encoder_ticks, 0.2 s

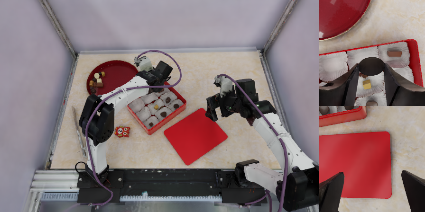R joints 13 62 51 -37 -19 -10, 266 -197 167, 53 46 -71, 54 -83 -14, 88. L joints -38 112 92 -41 -41 -57, 421 96 130, 68 30 -67, 47 -88 8, 38. Camera -158 16 959, 49 3 -87, 1 -100 -3
2191,2752,2627,1629,1833,1937,88,1613,3324,3093,1584,1577,1403,38

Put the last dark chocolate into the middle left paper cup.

2191,2752,2627,1629,1833,1937,89,1613,3355,3069,1582,1562,1403,32
